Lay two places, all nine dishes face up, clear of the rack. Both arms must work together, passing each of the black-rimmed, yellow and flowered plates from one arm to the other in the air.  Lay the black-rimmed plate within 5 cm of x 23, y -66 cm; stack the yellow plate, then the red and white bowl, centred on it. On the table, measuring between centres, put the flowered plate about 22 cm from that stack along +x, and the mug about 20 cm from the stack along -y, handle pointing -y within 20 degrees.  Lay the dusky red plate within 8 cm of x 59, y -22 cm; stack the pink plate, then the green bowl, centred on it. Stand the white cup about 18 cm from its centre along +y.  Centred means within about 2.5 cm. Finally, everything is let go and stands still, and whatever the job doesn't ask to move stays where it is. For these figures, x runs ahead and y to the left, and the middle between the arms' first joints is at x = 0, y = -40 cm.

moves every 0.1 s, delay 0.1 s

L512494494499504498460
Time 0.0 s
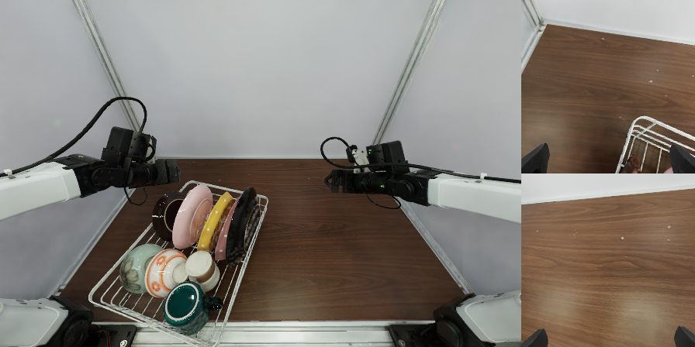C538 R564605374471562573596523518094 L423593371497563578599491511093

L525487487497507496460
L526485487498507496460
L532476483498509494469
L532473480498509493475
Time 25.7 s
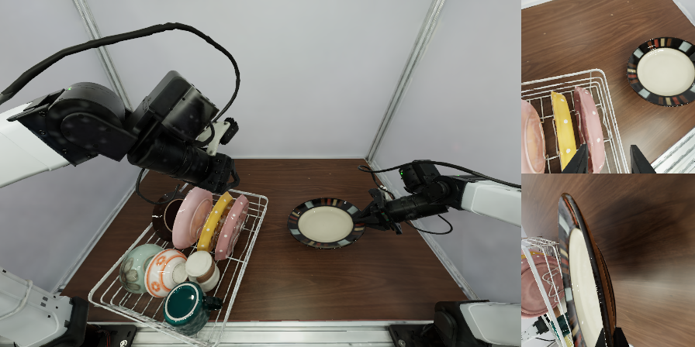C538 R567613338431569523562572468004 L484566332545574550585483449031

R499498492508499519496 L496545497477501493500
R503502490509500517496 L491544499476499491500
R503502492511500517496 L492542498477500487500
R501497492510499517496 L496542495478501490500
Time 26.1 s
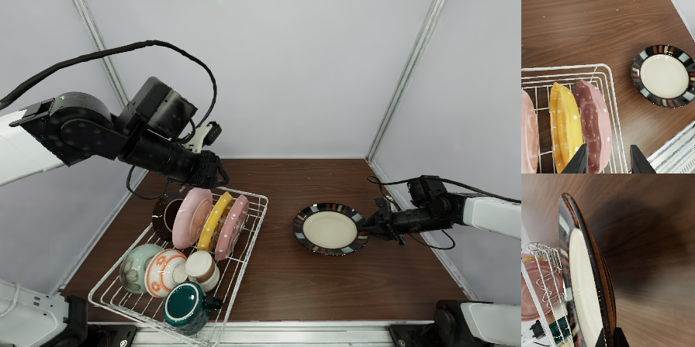C538 R572621337429564529557576470004 L478570335550575543585468457031

R502500492509501516496 L491541497479500489500
R499496493510499515496 L497536495480502488500
R498497492510500516496 L495540493479502488500
R496493492507499515496 L498535494481503491500
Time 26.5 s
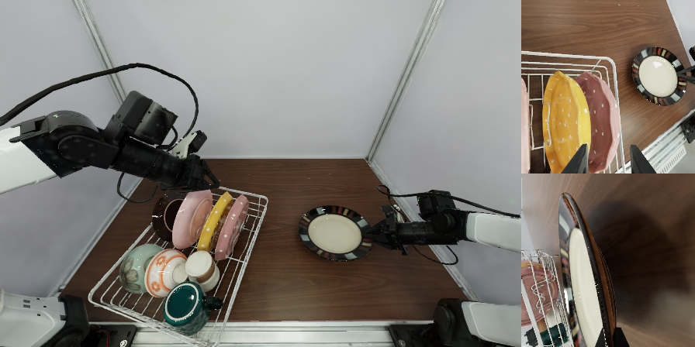C538 R577628336430561537555579472004 L471575337557573539582454466031

R493490494507498515496 L502532492483504492500
R490487494507497515496 L504531490484505492500
R490488493506497516496 L502534489484504493500
R490490491504497516496 L500532490484504494500
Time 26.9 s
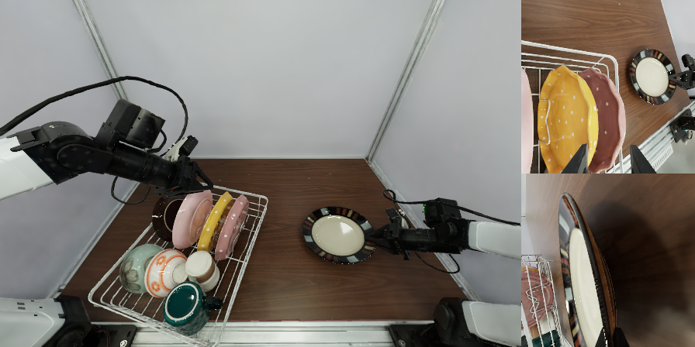C538 R580630336432559543554580475004 L468578338562570536578445471031

R489489491503497516496 L502530491485504494500
R489489491503497516496 L503530491485504495500
R488490490502497516496 L502532491485504495500
R488490490502497516496 L503531490485504495500
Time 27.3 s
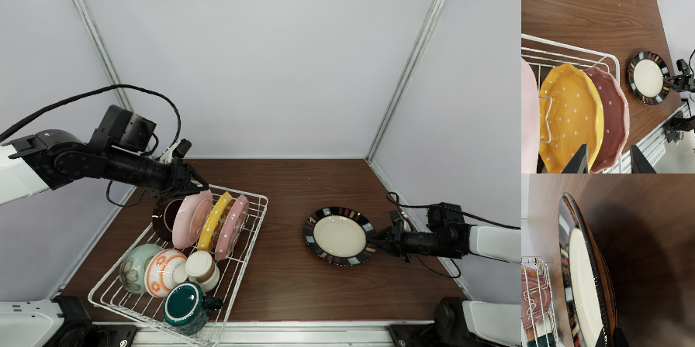C538 R582632336433558546554581478004 L465579338565567536576440474031

R487489491501497516496 L504529490486505496500
R486487491500497516496 L507527489487506498500
R485487492500497516496 L509526489488506499500
R485487491499497516496 L509527489488506500500
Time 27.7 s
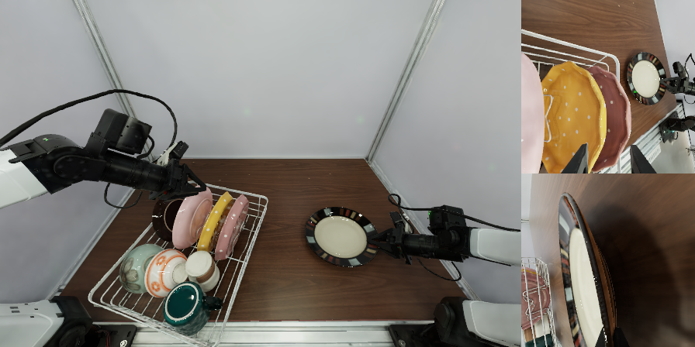C538 R582633336433557547554581479004 L464580338567565535574437476031

R485487491499496516496 L508527490488506500500
R485487491499496516496 L507528490487505500500
R485487491499496516496 L507526491488505500500
R485487492499496514496 L506520493490504500500
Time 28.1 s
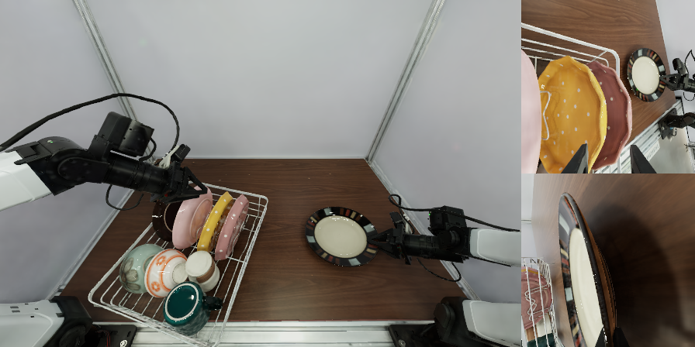C538 R582633335432555547552583479004 L465583337568566531573436477031

R486487493499497513496 L504511495494503500500
R489488495500497510496 L502502497497502499500
R491490496500498509496 L500499498
R493492497501498506496
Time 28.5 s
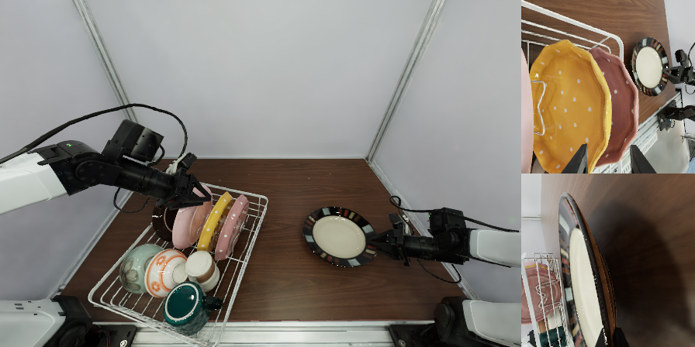C538 R580631334427551546547586479004 L466586336569568524572434479031

R495494498501498504496
R497496499
R499498500
hold
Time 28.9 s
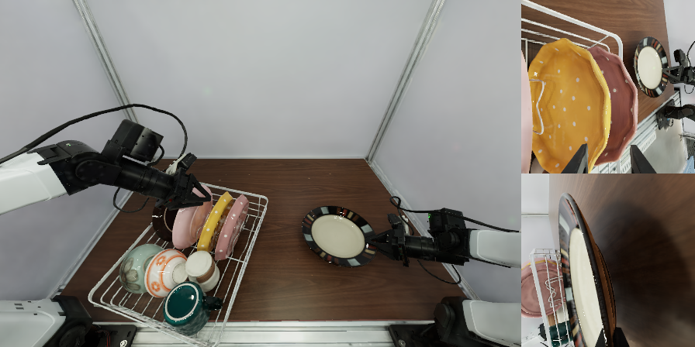C538 R578629333424547545542588479004 L466587335570568524572433480031

hold
hold
hold
hold
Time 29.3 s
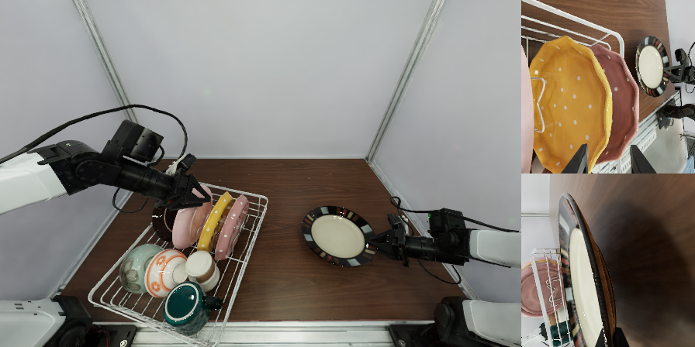C538 R578629333424547544542588479004 L466587335569568523572434480031

L500498501
L500498501
hold
L500498501
R500509502501501500496 L503502503
R500519502502502501496 L506505504
R500525502502503502496 L510508505
R500528500500504503496 L512509507
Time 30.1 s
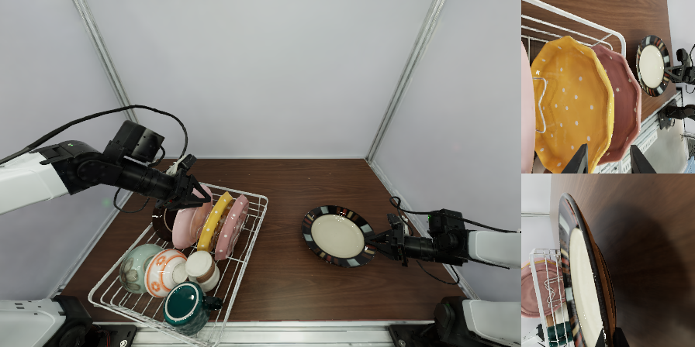C538 R578633333424547545542588480004 L466588336568569523573434481031

R500521502501503503496 L513509506
R501514506504503502496 L513510505
R500507507504502502514 L512511504
R500504504502502501508 L511512503
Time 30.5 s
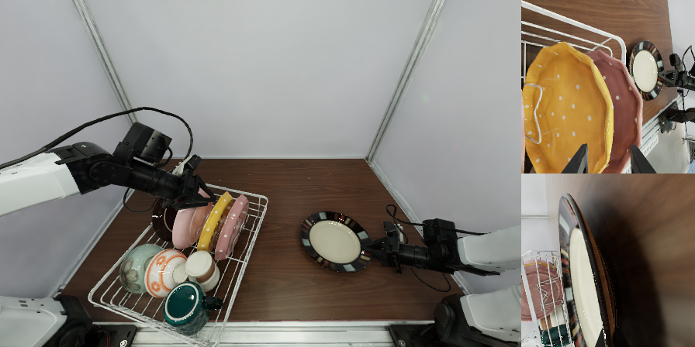C538 R578638333423545546540589480005 L469589338569569524573434480031

R500503502500502500519 L510513502
R502508499497503498510 L509513502
R507510493496506496509 L509512502
R512510487495509495500 L508512501
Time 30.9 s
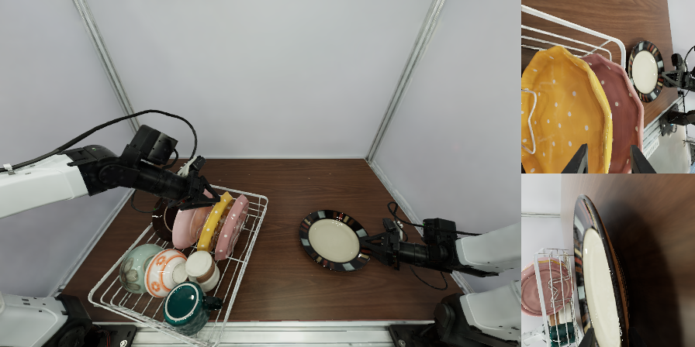C538 R577635335421538548535592485024 L471591339569568524573434480031

R517509480495512495500 L508512500
R520510474493514495500 L507511500
R521512469492514495500 L507511500
R519515465490513496500 L507511500
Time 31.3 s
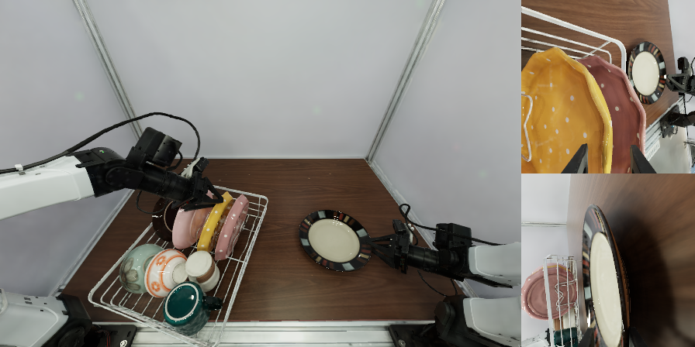C538 R582631332426535558534593486025 L473593340569568524572434480031

R512518468489510497500 L506510499
R503523473487505497500 L505509498501501500480
R496525478486501497500 L503508498501501500480
R496525483486501496500 L503508498500501500486
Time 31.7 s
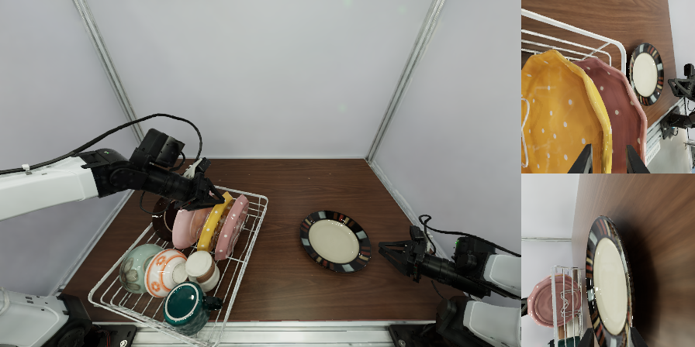C538 R586629328430533564531594486025 L474593340569568525572434480018

R498525486486501495500 L502507497
R499525487486502495500 L502507497
R501525488487502494500 L502506497
R502523490488502494500 L502504498500500500489
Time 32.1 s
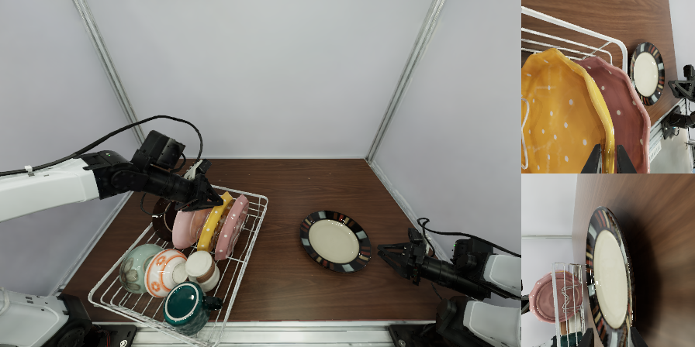C538 R584630326429533562530594484025 L474595340569568524572434480011

R504520493491502493500 L501501500501500500489
R505516496493502493500 L501500501501500500495
R505512498495501494500 L501499501501500500495
R504508500497501495500 L501500501501500500495
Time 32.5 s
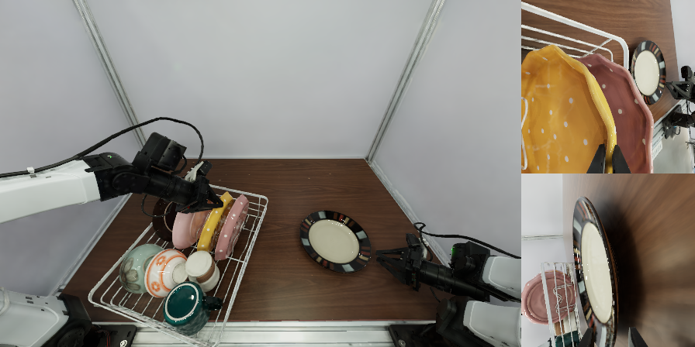C538 R584634324430539560532592477025 L474595339569569524573434479005

R503504501498501497500 L495494503499499496495
R502501502 L491489504498499493495
R502499502 L488486505498499491495
R501498502 L490485503498499491495
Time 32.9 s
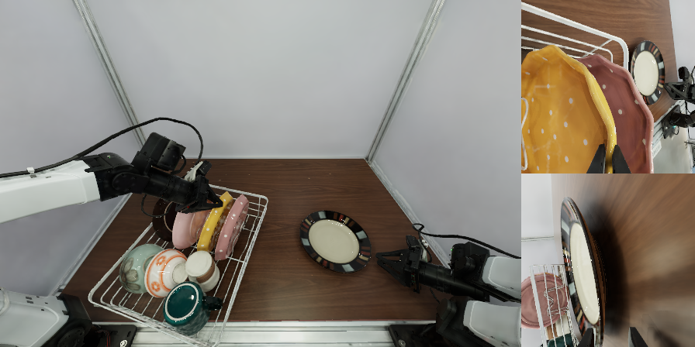C538 R585636323432544559535590474025 L473595340570567524571433480005

R501497502 L490484501498499491495
R501497502 L490483501499499491495
R500498502 L490482501499499490495
R500498502 L490481501499500490495
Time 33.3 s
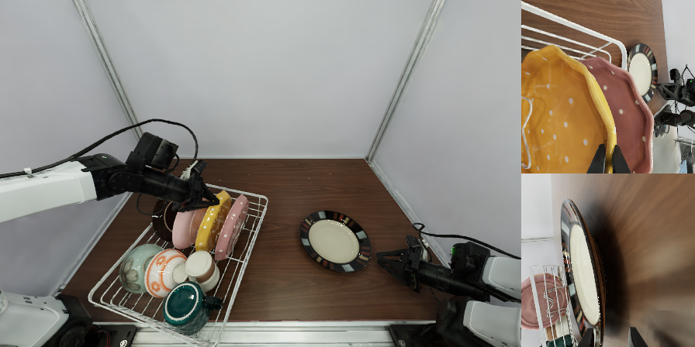C538 R585636323433544560535590474025 L471594341574564522567428483005

L490480501499500490495
L490479501499500489495
L492479500500500491495
L494480499501500492495
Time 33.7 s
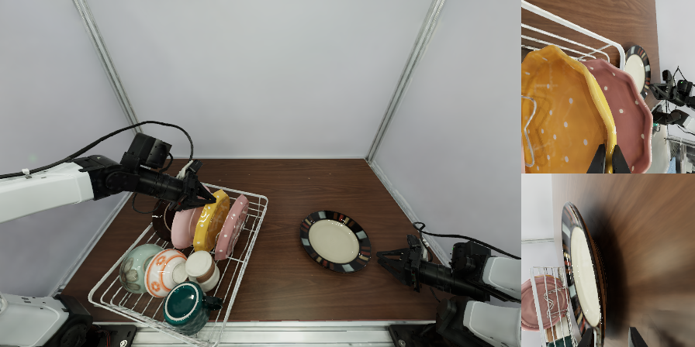C538 R586635324433544560535590474025 L468594342578559521563423486005

L497480498502500494495
L497481498502500495495
L498481498502501495495
L498481498502501495495
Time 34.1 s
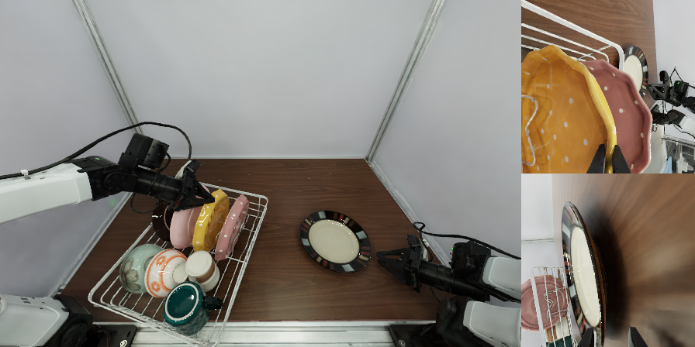C538 R586635324433544560535590474025 L468594342578559521562423486005

L498481498502501495495
L499482499503501496495
L501485500503501496495
L503489502503501497495
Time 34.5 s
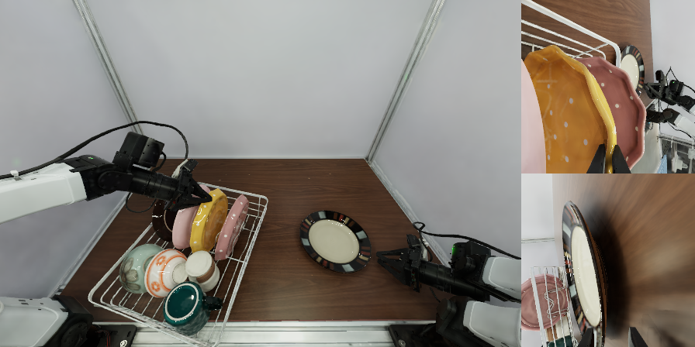C538 R585635324433544560535590474025 L467591341579557521560421487005

L503491503503501498495
L504492503503501498495
L504493503503501498495
L503493503503501498495
L503493503503501498495
L503493503503501498495
L503494503
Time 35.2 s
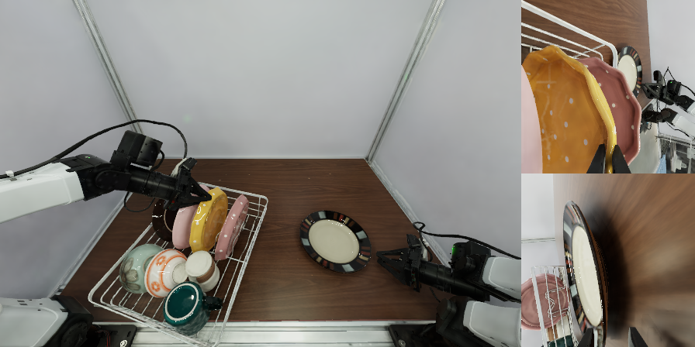C538 R585635324433543560535590474025 L467590341580556522559421486005

L502497501
hold
hold
L500502499
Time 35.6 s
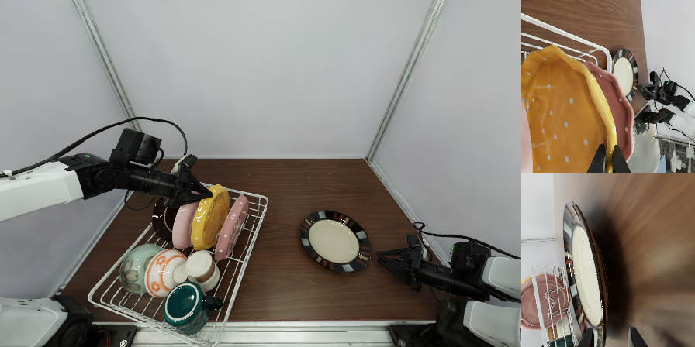C538 R585635324433543560535590474025 L467588342581555522558420484005

L500502499
L500502500
L500502500
L500502500
L500502499
L500502500
L500502500
R501498504498498499519 L493497502498500496495
R502495508496496498519 L487492504496500490495
R504492512494495496513 L481488505495500486495
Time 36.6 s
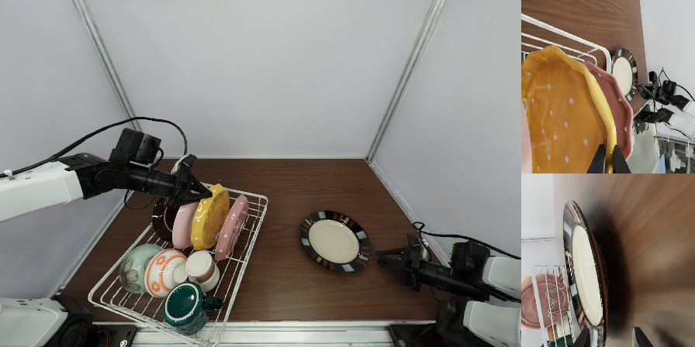C538 R584635324431543558535590474043 L466587343582553522556418485005

R508490516492496494500 L479486504494500483495
R508492515490496493500 L481488501494501482495
R506494513488497493500 L480488499494501482495
R505495512487497493500 L484486497495502484495
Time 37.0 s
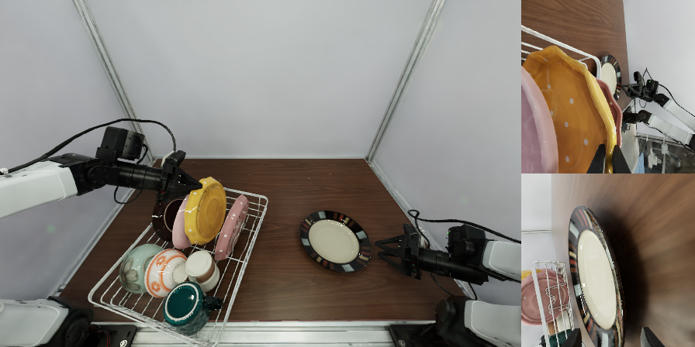C538 R585631329429547553540588475043 L460584346588542522544411490005

R505494512488497492500 L488484496495502485495
R505493512488497491500 L496481494497503489495
R504492513488497491500 L501480492497502491495
R503492512488497490500 L507479489497502495495
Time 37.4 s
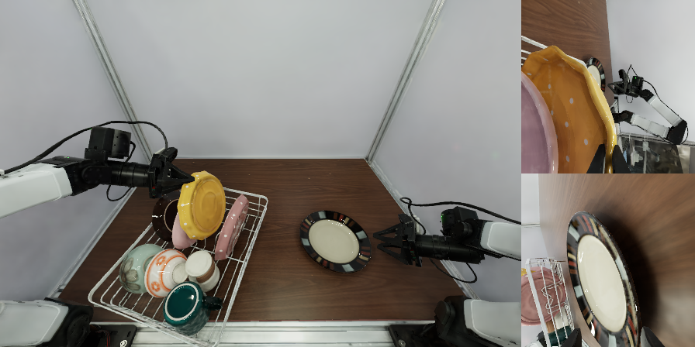C538 R585628333429555545546584471043 L456579348593531521533406491005

R502491512488497490500 L510476488496502497495
R502491511488497490500 L514470488497502501495
R502491511488498489500 L518466488498502505495
R501491511489498489500 L519464493499500509495
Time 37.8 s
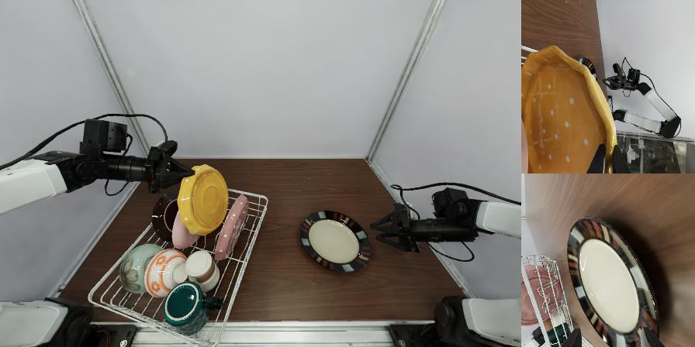C538 R584623338431563535555577468043 L460569346594528519531406487005

R500490509489498489500 L518467499499497512495
R501493506491499490500 L511483503497496512495
R503494505492500491500 L511491511498494514495
R503496504492500491500 L511495516499493515495
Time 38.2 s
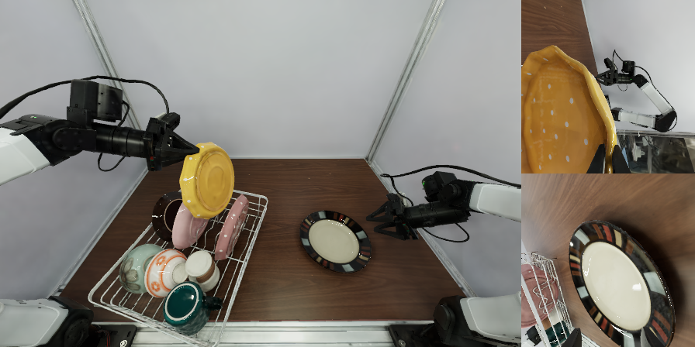C538 R582619341434569529561572467043 L466554345593531520535409480005

R502494506493500491500 L515489519502493516495
R503495506494500492500 L511490515502495513495
R502493506495500491500 L512488516506495513495
R502493505495500491500 L513489518507494513495
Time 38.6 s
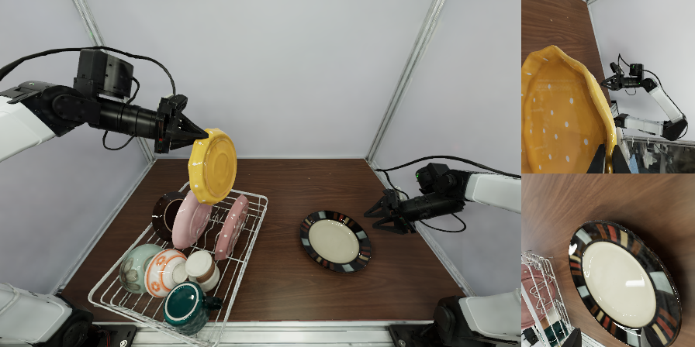C538 R581617343437573524565568465043 L471546349589539525544413476005

R500491506495499490500 L518487522509494515495
R499488508495499489500 L524486525514495516495
R498487509494499488500 L526488526517494517495
R500490507495499489500 L519497521514494515495
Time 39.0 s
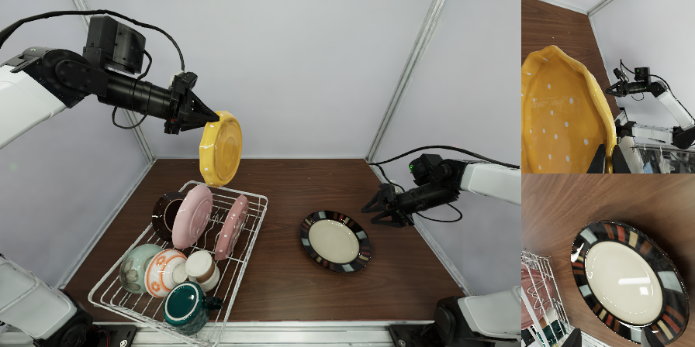C538 R578613345440577520570563467043 L480538355585543530552422466005

R499489506495499488500 L522506520515495516495
R498488504495499487500 L526512520517495518495
R496484505495499486500 L533517520520497520495
R495483506496499486500 L538521519522499519495
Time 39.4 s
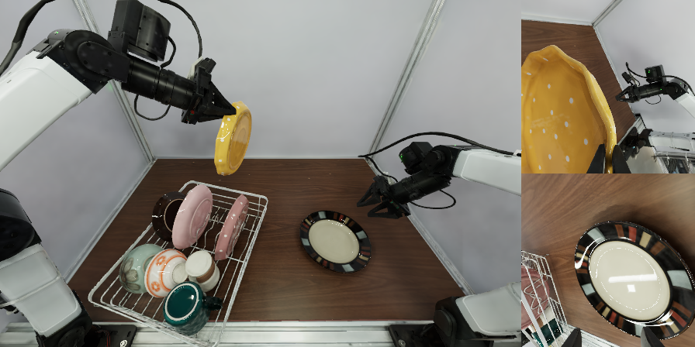C538 R575609347444582516575558468043 L488538357581548535559432457005

R500488503496501487500 L528521517519498517495
R501490502496501488500 L523523516518498516495
R501490501496501487500 L524519516520499515495
R500489503497500488500 L524516515521499513495
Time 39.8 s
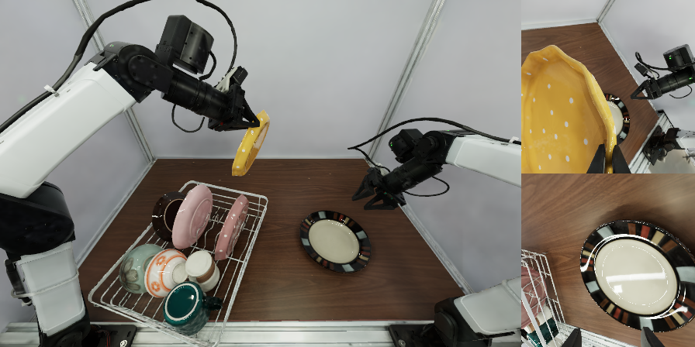C538 R571604349450586513580551470043 L500547358575555536565447445005

R499487503498500488500 L529517512521501513495
R499487501498500488500 L531520510521502512495
R500487501499501487500 L531520511522502512495
R499487501499500487500 L531523511522502512495
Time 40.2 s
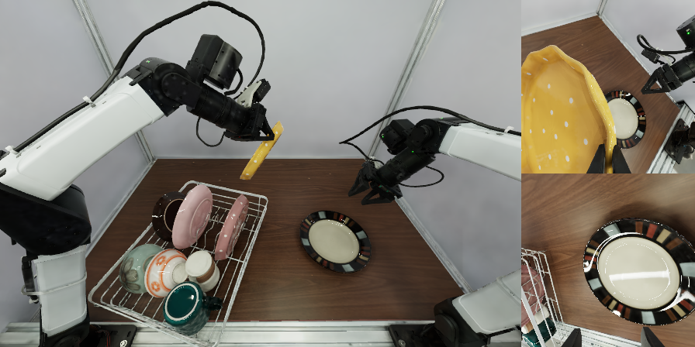C538 R568600349456589511585546472043 L509554357571560537565462435005

R500487501499501487500 L531526510522502512495
R501487501499501487500 L531531509522502513495
R501488500500501488500 L530535507521502513495
R502489499500501488500 L529536505521502513495
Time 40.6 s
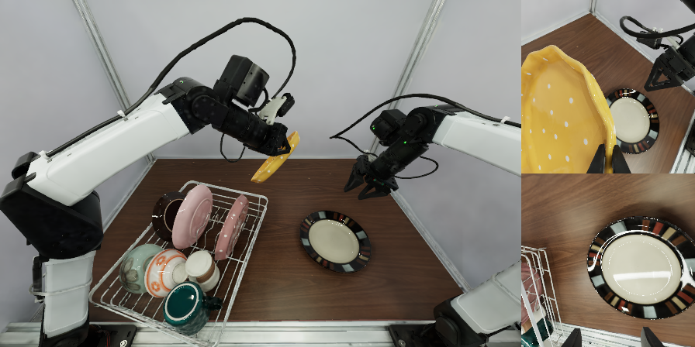C538 R564595350462592510589539475043 L520564353569562538561479424005

R502489499501501489500 L528535504522502513495
R505493501500502490500 L518522509519500509495
R505492501501502490500 L517521508520500509495
R505492501501502490500 L517523506520500509495
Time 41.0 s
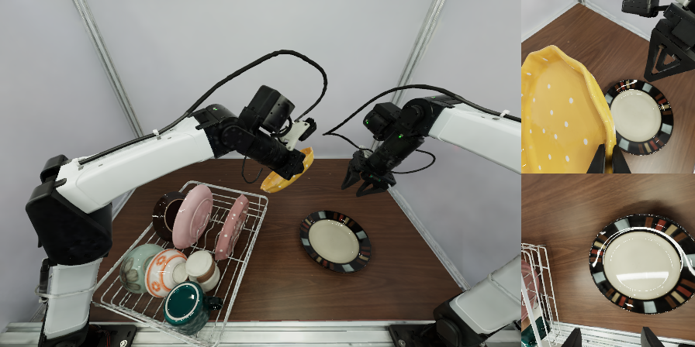C538 R561592349467594509591535477043 L528575349566565537555491417005

R502489502502501490500 L520529503522501511495
R504491502502501491500 L516524503519500509495
R507495502501502492500 L517528500518500510495
R510499502500503493500 L514529499519500510495
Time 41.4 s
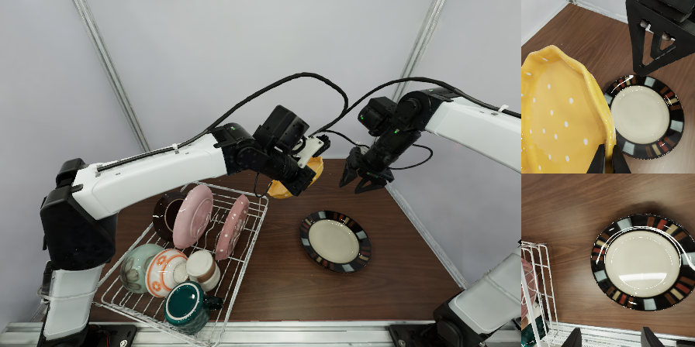C538 R559590348469595510592532479043 L533582346565566538549502413005

R510499503501503494500 L515531499521501511495
R509498504501502494500 L511524503519499509495
R509498504502502495500 L511526501519500510495
R508498504502502495500 L509526500520500510495
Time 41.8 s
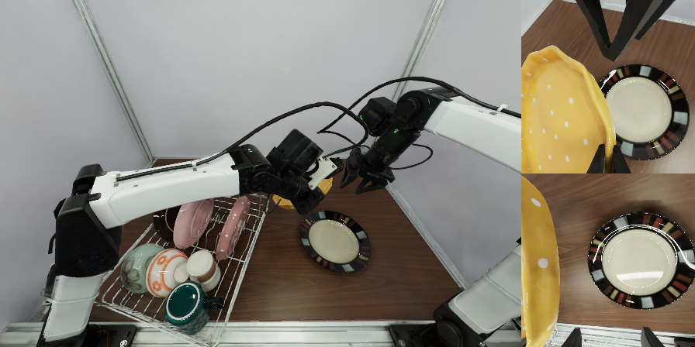C538 R560590348472595509593530478043 L538591340563568538541512410005

R506500502501501497500 L507527500521500510495
R504500501 L506525501520499509495
L504521502519498508495
L502516506518497507495
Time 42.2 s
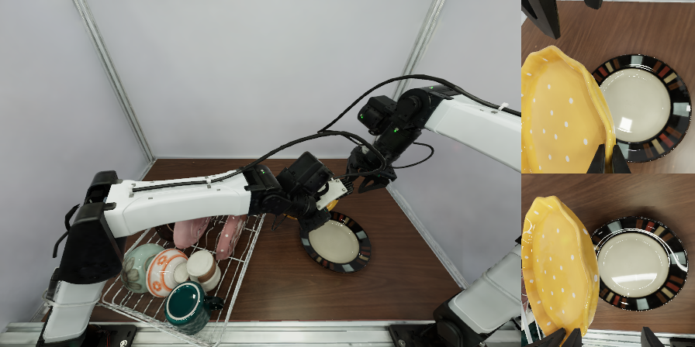C538 R562590349475596510593527477043 L542600335561569538532523408005

L499511509517496506495
L498508511516495505495
L496508512515494505495
L496508512515494505495
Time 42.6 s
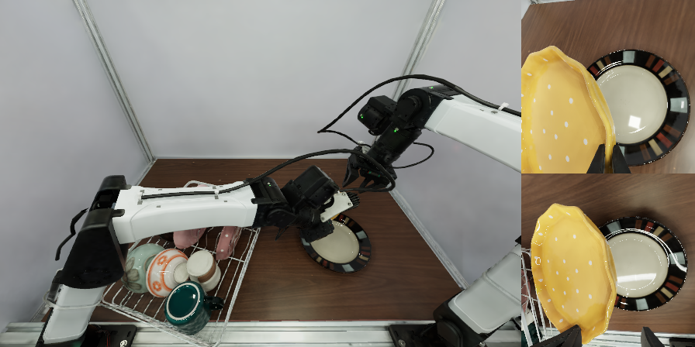C538 R562590349475596511594527477043 L544604332561569539527528408005

L496509511514494505495
L496510510514494505495
L496509510514494505495
L495507512513493504495
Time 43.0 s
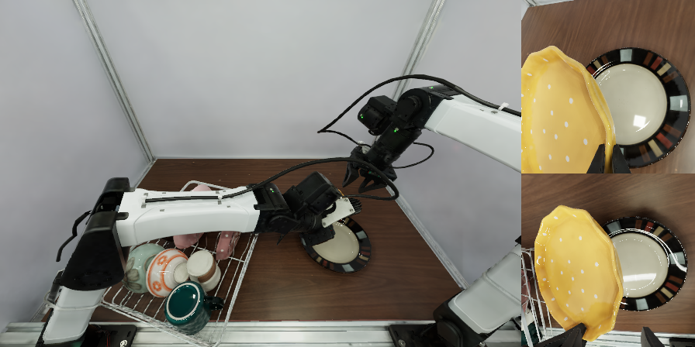C538 R562590349475596511594527477043 L544607330561569540524532408005

L494504514513493504495
L493502515512492503495
L492501516512492503495
L492501516512492503495
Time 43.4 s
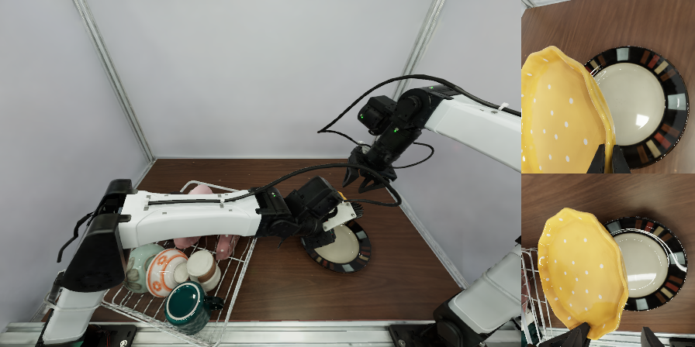C538 R562590349475596511594527477043 L545608330561569540523533408005

L492501516511492503495
L492499515510492503495
L493496515509492502495
L494495513508493501495
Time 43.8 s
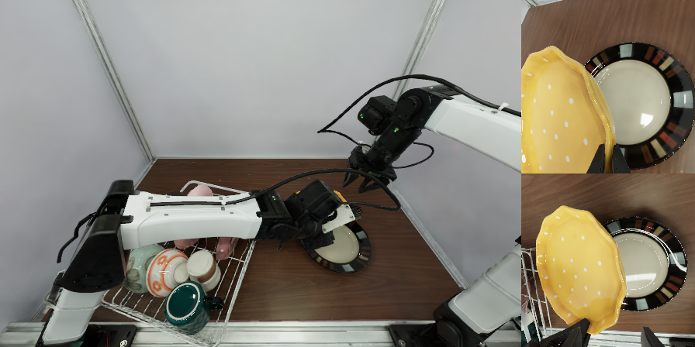C538 R562590349475596511594527477043 L544609331559568544524537410005

L494497512506494501495
L494498509504495502495
L495498507503496502495
L497498504502497501495
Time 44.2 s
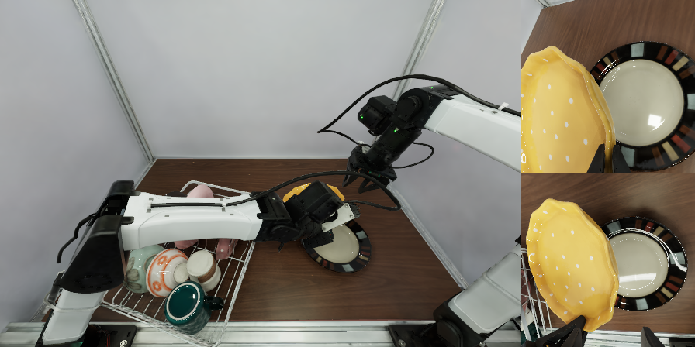C538 R562590349475596511594527477043 L544608333557566549527541413005

L498498502
hold
hold
hold
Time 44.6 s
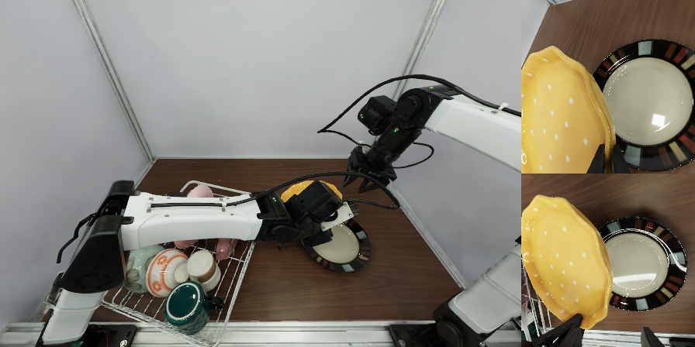C538 R562590349475596511594527477043 L543608334555565552529543415005

hold
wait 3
L501498499
L501498499
L502498499
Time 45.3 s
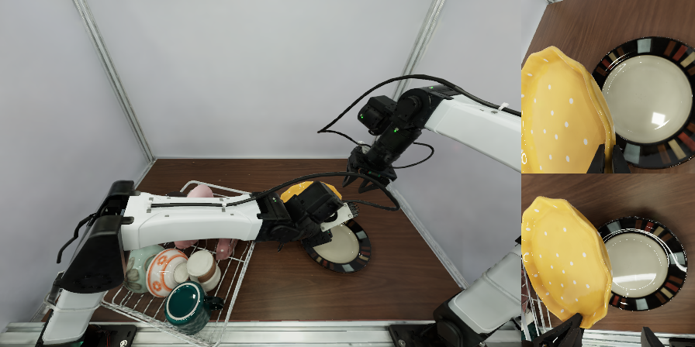C538 R562590349475596511594527477043 L542608334555566551528543414005

L502497499
R497502497501505500500 L502497500
R494504494501510500500 L501498500
R492507491501515499500
R490507486501518500500
R491514491502515500500
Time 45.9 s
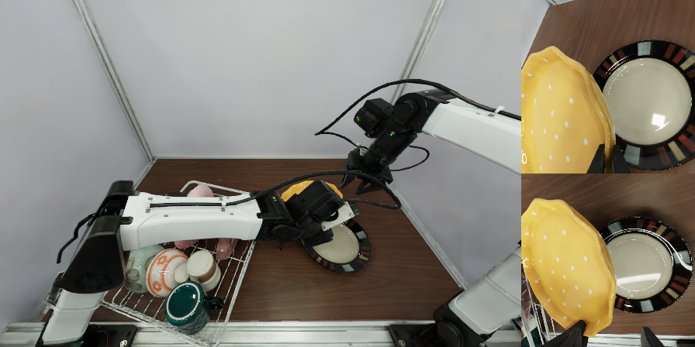C538 R560592348476596512592527472043 L543607334555565552529543414005

R494519497502512501500
R496521501501508500500
R496521503501506500500
R495518503502504500500
